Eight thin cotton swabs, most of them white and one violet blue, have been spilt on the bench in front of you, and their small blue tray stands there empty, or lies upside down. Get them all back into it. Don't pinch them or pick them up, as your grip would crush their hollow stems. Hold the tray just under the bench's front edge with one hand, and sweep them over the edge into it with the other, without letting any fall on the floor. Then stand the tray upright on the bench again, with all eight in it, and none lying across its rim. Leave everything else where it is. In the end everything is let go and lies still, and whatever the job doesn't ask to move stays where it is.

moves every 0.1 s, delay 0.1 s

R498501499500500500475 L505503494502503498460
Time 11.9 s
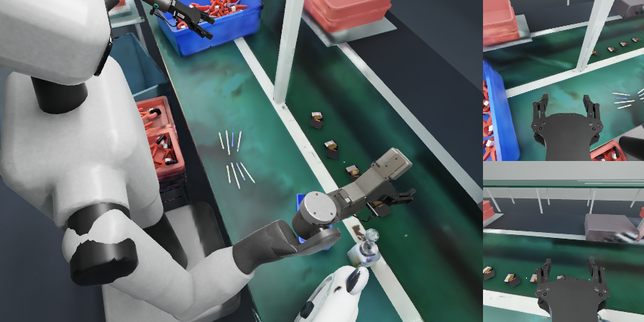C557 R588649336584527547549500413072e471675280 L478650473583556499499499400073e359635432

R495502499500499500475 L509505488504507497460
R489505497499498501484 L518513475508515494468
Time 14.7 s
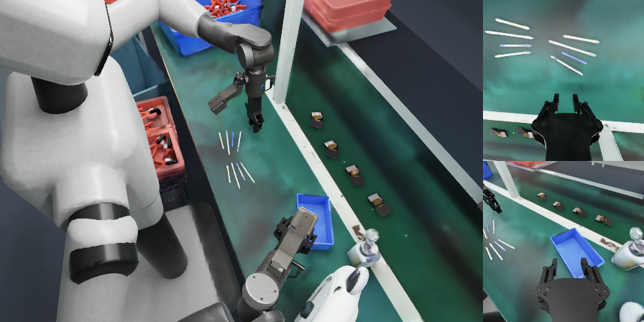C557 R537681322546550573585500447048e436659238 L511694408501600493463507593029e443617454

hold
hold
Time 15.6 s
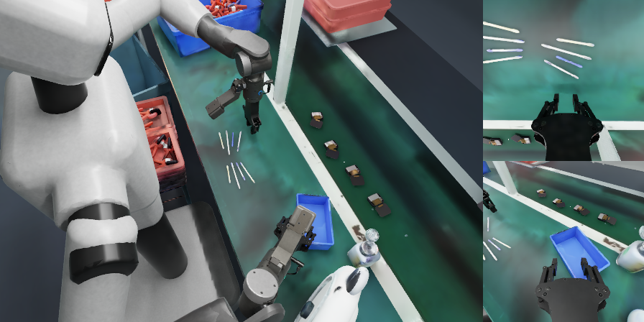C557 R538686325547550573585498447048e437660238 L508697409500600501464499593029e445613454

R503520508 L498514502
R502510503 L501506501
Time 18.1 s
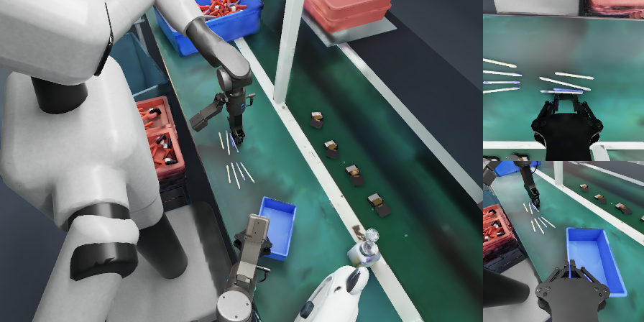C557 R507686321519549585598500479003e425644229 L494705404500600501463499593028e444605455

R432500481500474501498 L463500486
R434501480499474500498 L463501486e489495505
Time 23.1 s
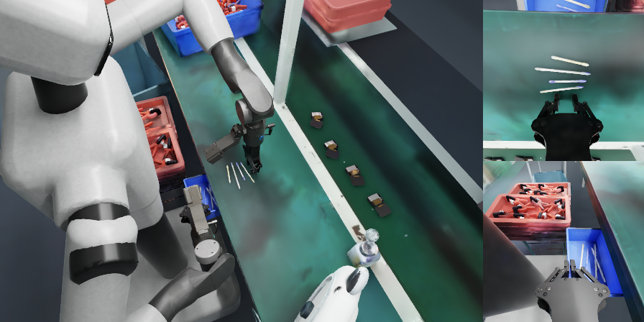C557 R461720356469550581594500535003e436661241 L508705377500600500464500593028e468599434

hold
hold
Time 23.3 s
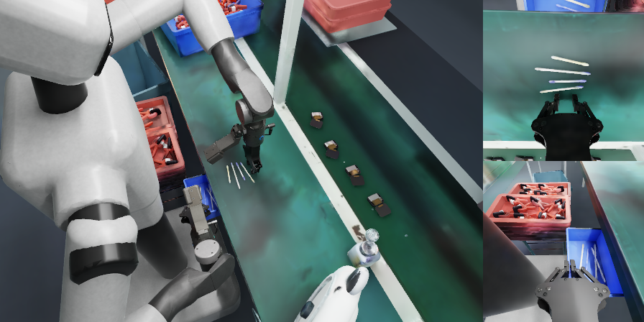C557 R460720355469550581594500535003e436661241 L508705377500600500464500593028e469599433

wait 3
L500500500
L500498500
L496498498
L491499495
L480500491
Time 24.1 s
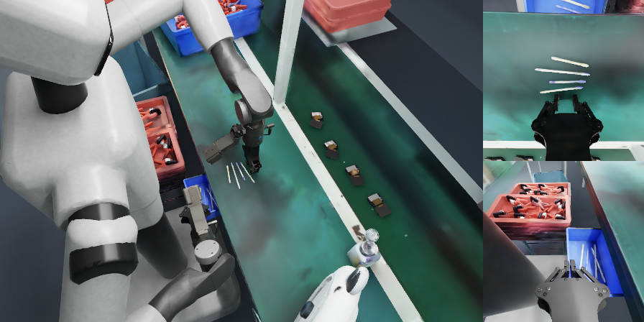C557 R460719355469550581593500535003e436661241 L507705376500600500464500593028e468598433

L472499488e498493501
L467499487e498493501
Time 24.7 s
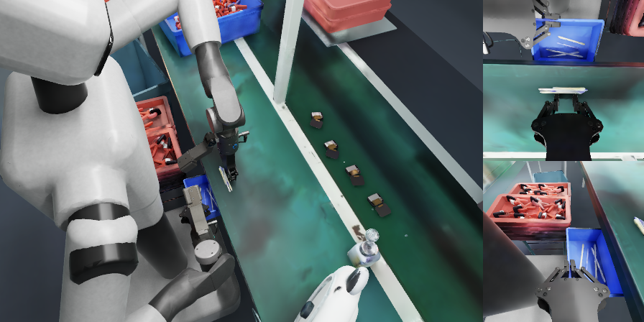C557 R460719355469550581593500535003e436661241 L490705369500600501464499593028e468597434

L467499486
L475500489498501502500
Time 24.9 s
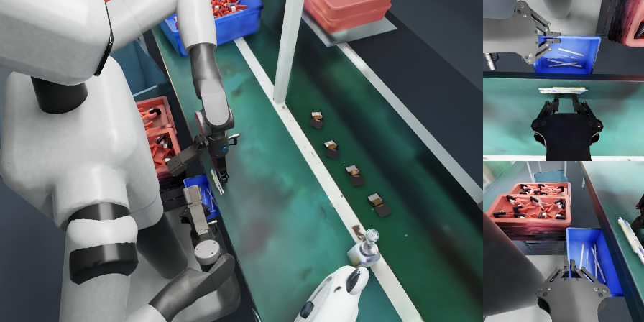C557 R460719355469550581593500535003e436661241 L483705367499600500463499593028e468597434

L482500492498501503500
L493499495
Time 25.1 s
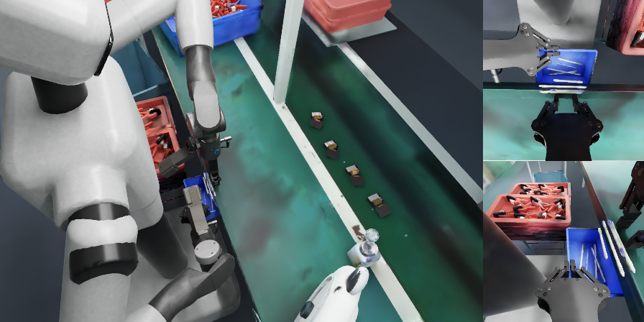C557 R460719355469550581593500535003e436661241 L479705365498600500464499593028e468597434

L497499497
hold
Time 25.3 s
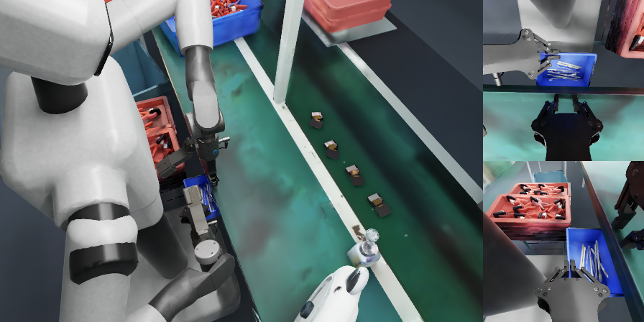C557 R460719355469550581593500535003e436661241 L478705365497600499464500593028e468598434

hold
hold
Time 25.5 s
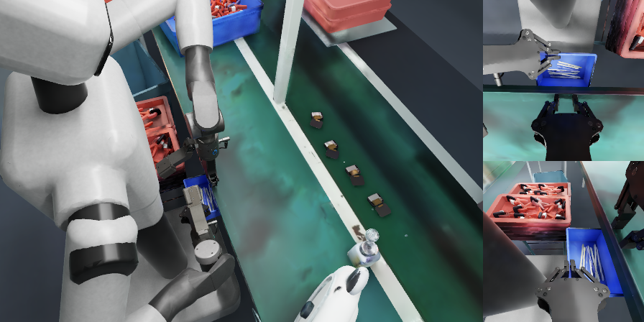C557 R460719355469550581593500535003e436661241 L477705365497600499464500593028e468598434

hold
hold
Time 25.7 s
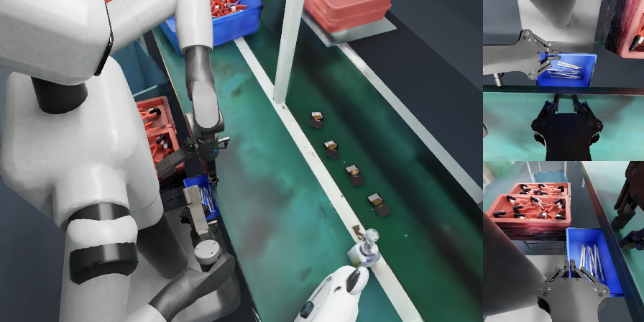C557 R460719355469550581593500535003e436661241 L477705365497600499464500593028e468598434

hold
hold
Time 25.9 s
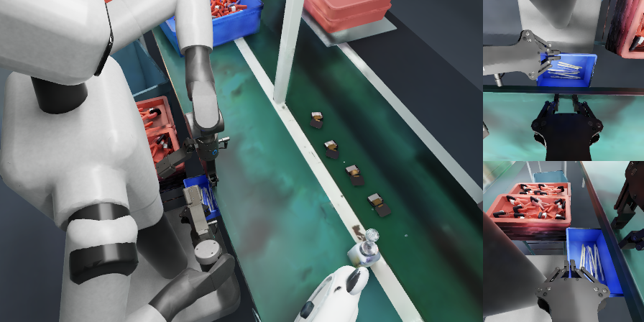C557 R460719355469550581593500535003e436661241 L477705364497600499464500593028e468598434

hold
R499500492 L504494505500500500540
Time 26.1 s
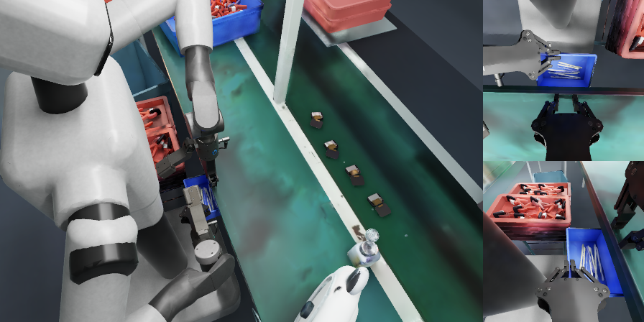C557 R460719355469550581593500535003e436661241 L477705364497600499464500593028e468598434

R497501484 L507487510500500500540
R495504468 L514474526500500499532
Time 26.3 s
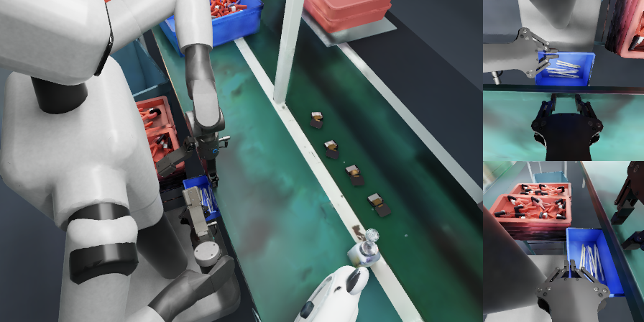C557 R460719353469549581593500536003e436660239 L478703365496600499464500593049e467597435

R493505456 L519465538500500499513
R494497451 L523464551
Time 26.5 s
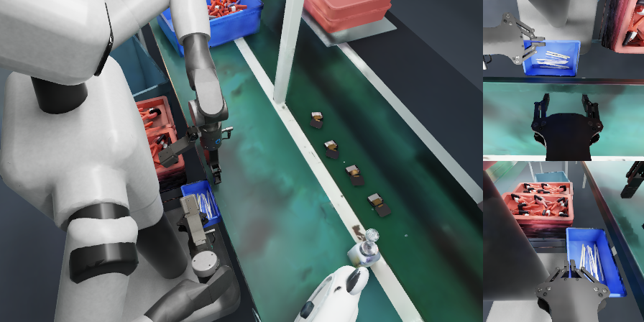C557 R459720347469549582593499536003e435655235 L480698371496600498464500593069e462593440

R495487453 L522467557501499498500e455472527
R501464464 L521470559501499497500e456476522
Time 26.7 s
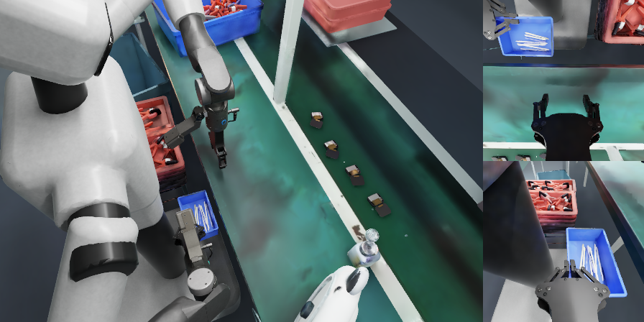C557 R458718337469549582593500536003e434648228 L484691381496600498465500594071e454588446

R506448473 L520471556501499497500
R509438480 L515480542
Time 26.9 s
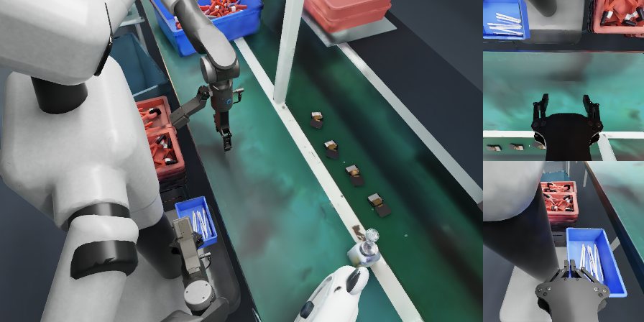C557 R458710330469549582594500535003e434639223 L488685392498600499465501594071e445584450

R508439479 L511487528
R525454491499503499498 L505494513
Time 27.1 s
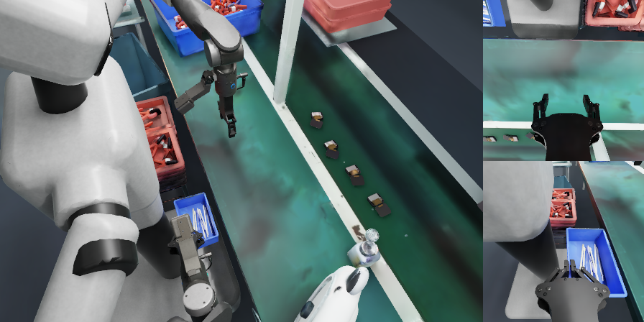C557 R460697326469549582594500535003e434630219 L490682400499600499465501593071e440583452

R544471503498507499498 L503498506e499490497
R558487515499510499498 Le501489495
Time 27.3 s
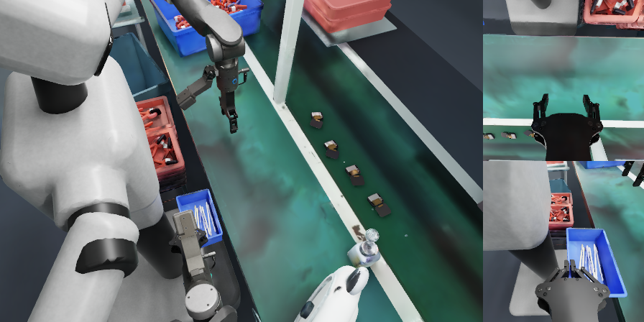C557 R466689325472549582595501532003e435626217 L491681402499600499464501593071e439582453

R563495522500511498498 L501499502
R561502522500511499498
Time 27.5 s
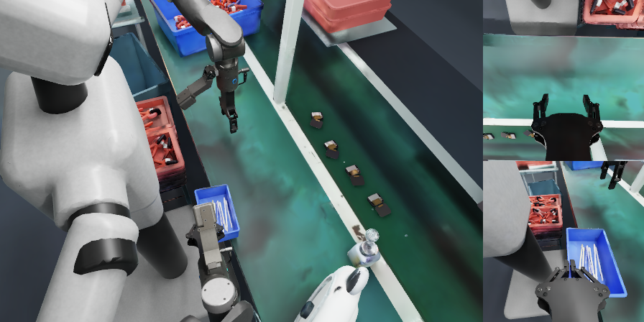C557 R478686329478550584597501525003e440630218 L491681402499600499464501593071e439580452

R559503522500510499498
R540513514500507499498e528519508
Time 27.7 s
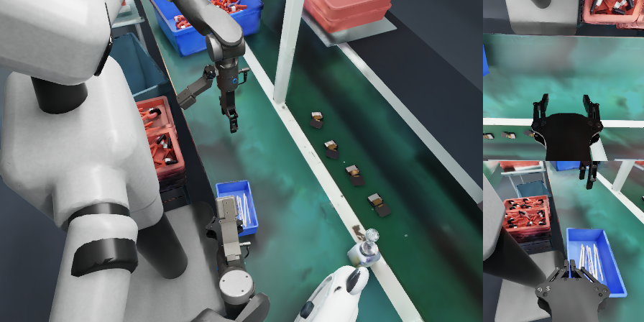C557 R490686333485550585599501517003e448635219 L491681402499600499464501593071e439580452

R522520508500503499498
R506522502
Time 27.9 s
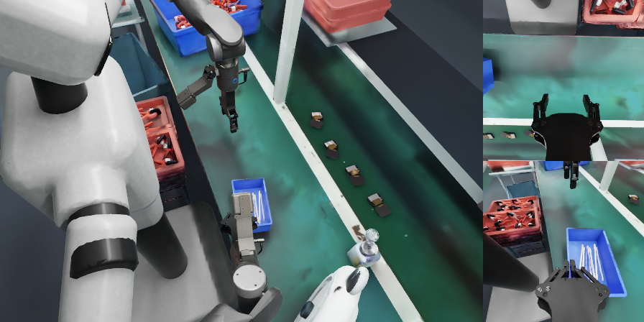C557 R497689336489550586599500513003e453639220 L491681402499600499464500593071e439580452

R504517501
R501509501
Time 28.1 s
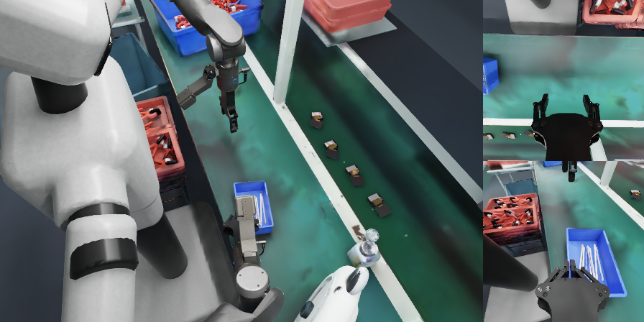C557 R498692336489550586599500513003e454640221 L491681402499600499464500593071e439580452

R501503501
hold
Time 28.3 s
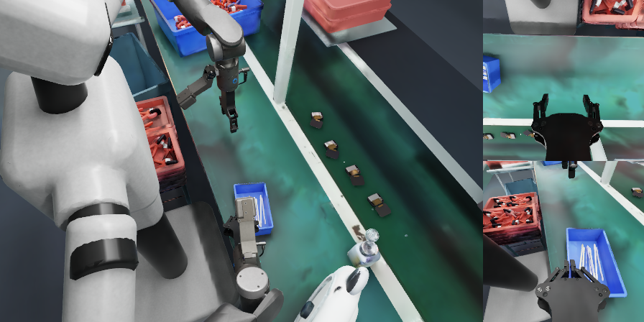C557 R498695336489550586599500513003e454641222 L491681402499600499464500593071e439580452

hold
R501501500500501500540
R501501500500501500540
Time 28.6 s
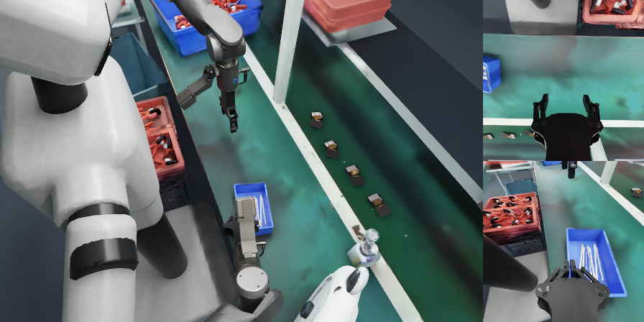C557 R498694336489550586599500513007e454641222 L491681402499600499464500593071e439580452

R500500500500500500540
R500500500500500500540
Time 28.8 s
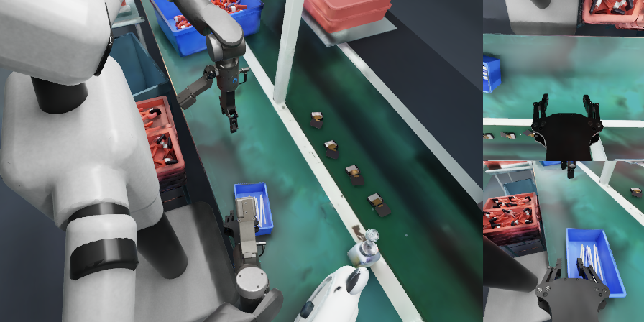C557 R498695336489550586599500512037e454641222 L491681402499600499464500593071e439580452

R501491496500500500529
R501482493500500500516
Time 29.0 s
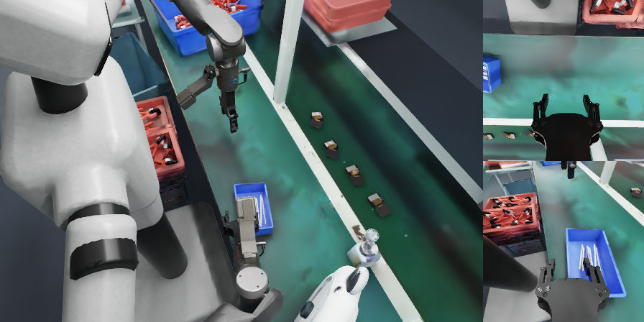C557 R498695336489550586599500512057e454642222 L491681402499600499464500593071e439580452

R503463490501499500500
R504449489502498500500
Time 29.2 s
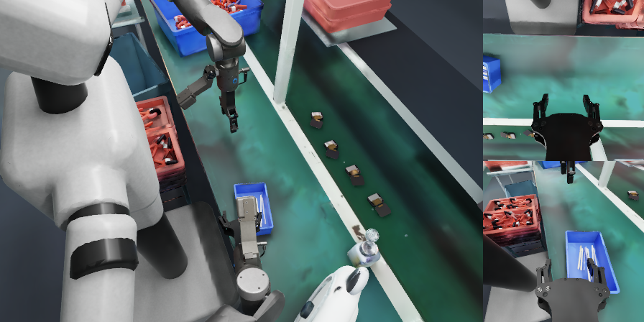C557 R498689335489549586599501512072e453638220 L491681402499600499464500593071e439580452

R505457491502497499500
R504471494
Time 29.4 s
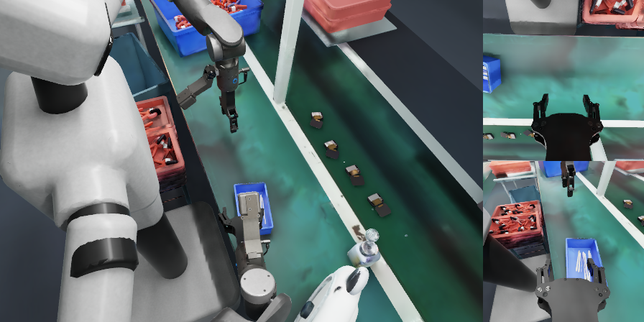C557 R499679333487548587599501514072e453635219 L491681402499600499464500593071e439580452

R502486497
R501495500
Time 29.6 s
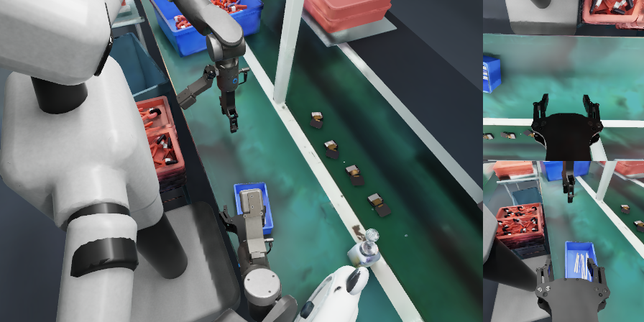C557 R500674332487547587599500515072e453634218 L491681402499600499464500593071e439580452

hold
hold
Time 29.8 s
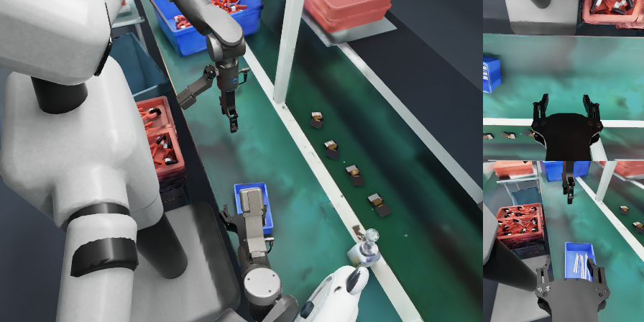C557 R500673332487547587599500515072e453634218 L491681402499600499464500593071e439580452

hold
hold
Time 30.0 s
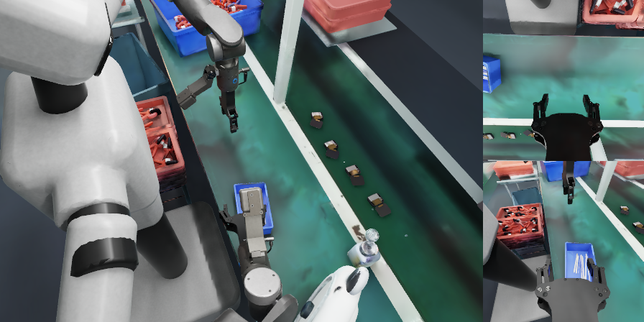C557 R500673332486547587599500515072e453634218 L491681402499600499464500593071e439580452

hold
hold
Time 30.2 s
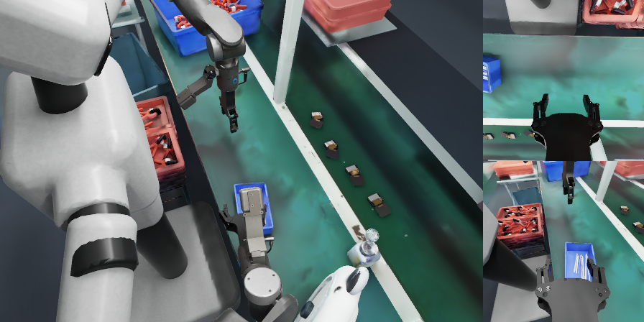C557 R500673332486547587599500515072e453634218 L491681402499600499464500593071e439580452

hold
hold
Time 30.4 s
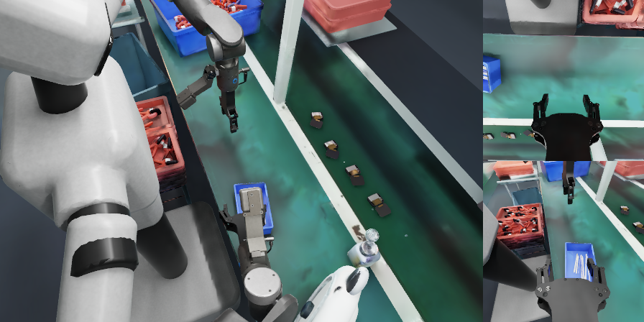C557 R500673332486547587599500515072e453634218 L491681402499600499464500593071e439580452

hold
hold
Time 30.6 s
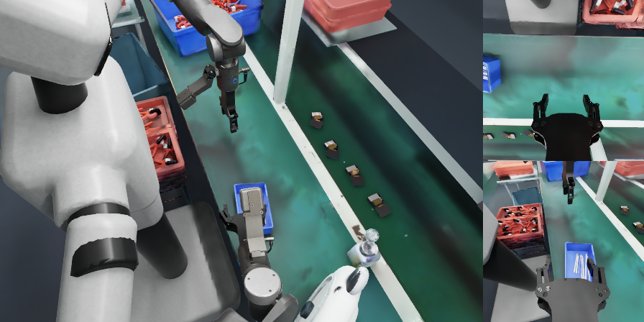C557 R500673332486547587599500515072e453634218 L491681402499600499464500593071e439580452

hold
hold
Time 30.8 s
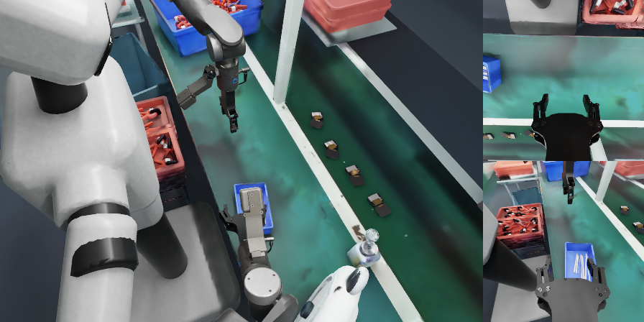C557 R500673332486547587599500515072e453634218 L491681402499600499464500593071e439580452

done
